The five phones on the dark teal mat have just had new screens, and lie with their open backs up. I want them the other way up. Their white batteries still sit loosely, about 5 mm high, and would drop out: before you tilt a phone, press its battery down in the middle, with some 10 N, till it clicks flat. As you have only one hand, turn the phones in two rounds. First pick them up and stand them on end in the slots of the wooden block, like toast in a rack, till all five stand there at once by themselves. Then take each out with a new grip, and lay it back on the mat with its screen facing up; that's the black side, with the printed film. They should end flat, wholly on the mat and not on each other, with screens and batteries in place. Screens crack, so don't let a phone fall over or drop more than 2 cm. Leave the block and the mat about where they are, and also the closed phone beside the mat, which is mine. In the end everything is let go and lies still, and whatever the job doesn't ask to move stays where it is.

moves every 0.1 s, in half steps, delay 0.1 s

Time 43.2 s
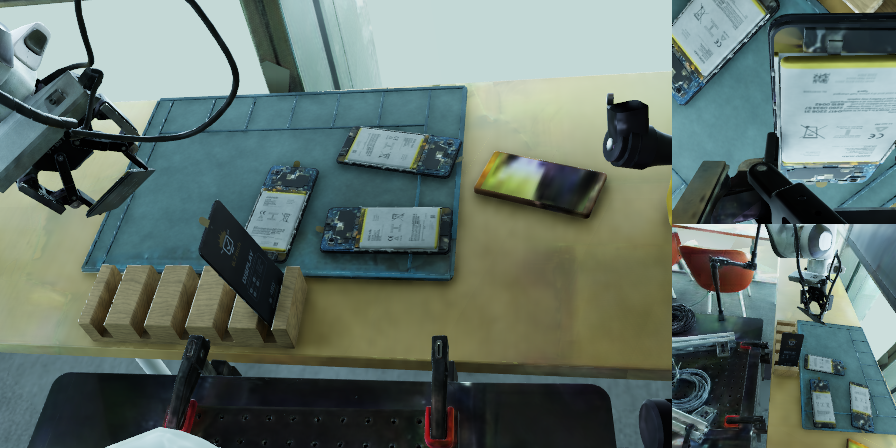C549 R403647404533594505423530443072e420513315

R572450427465464468490
R574454427466466466490
R575456430466466466490
R574460434466466464490
R571464437466464464490
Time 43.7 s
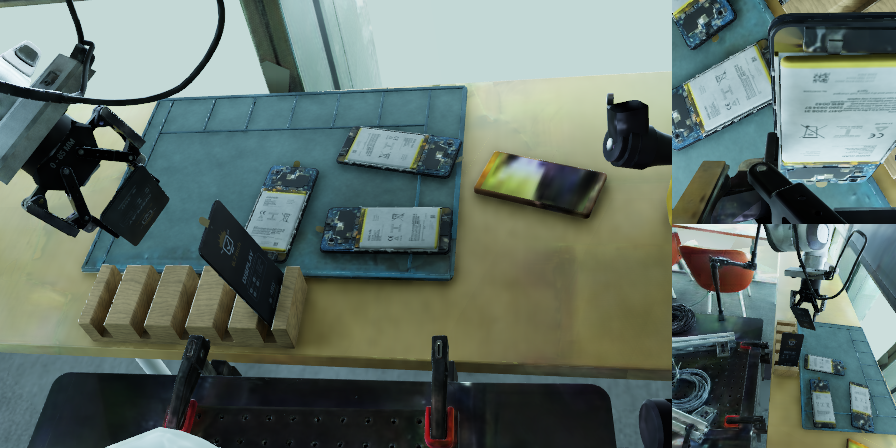C549 R412644391549587492442526423072e420511313

R568468442466464464490
R567472446467464462490
R566478454469466463490
R563486464469466463490
R551488478479474471490
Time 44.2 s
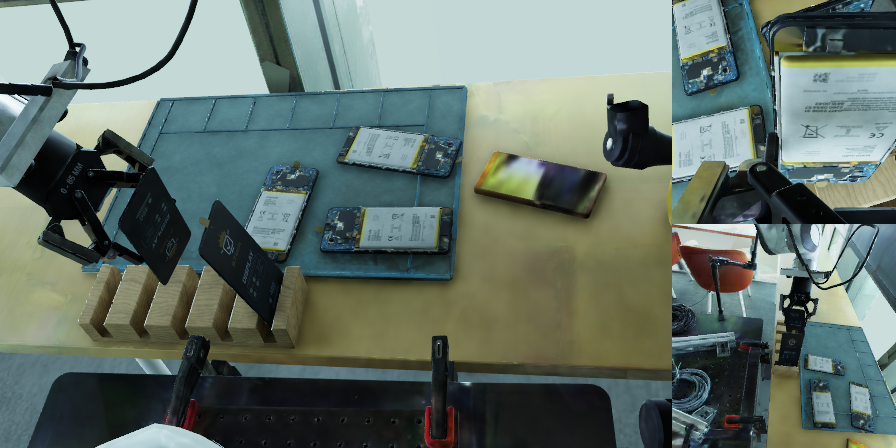C549 R421642380566574485463515408072e418511313

R545492487481476471490
R543490493482478474490
R542488496482478474490
R533486502489482479490
R530486507492486480490
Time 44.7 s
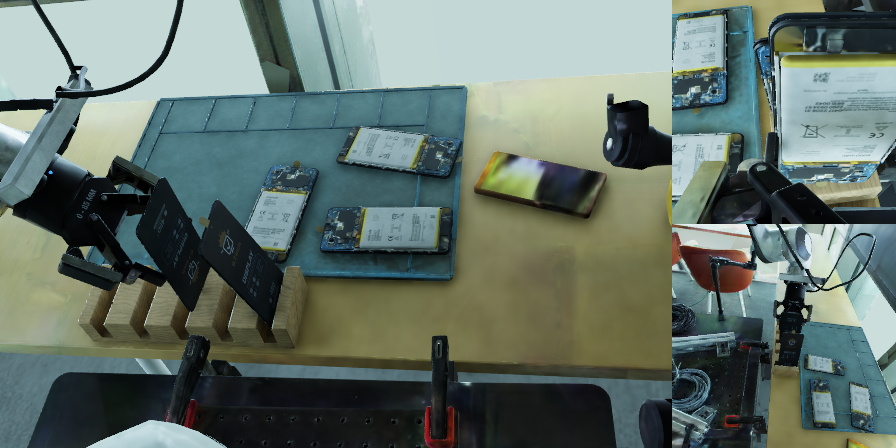C549 R426645375576563484476504403072e415514314

R529484509494486481490
R528484510492486480490
R527484512494486481490
R525486514496488483490
R522484515497490484490
